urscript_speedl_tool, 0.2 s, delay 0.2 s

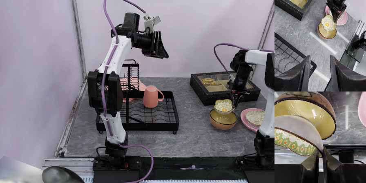R 478 664 887, -14 98 -14, 98 11 -19, 6. L 113 401 894, 85 34 40, 51 -40 -76, 30. Camera 790, 0 55 83, 100 0 0

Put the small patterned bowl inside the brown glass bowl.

speedl(in_tool([0.000, -0.001, 0.002, 0.00, 0.00, -0.01]), a=5) # right
rq_move(255) # right
speedl(in_tool([0.000, 0.000, 0.000, 0.00, 0.00, 0.00]), a=5) # left
rq_move(164) # left
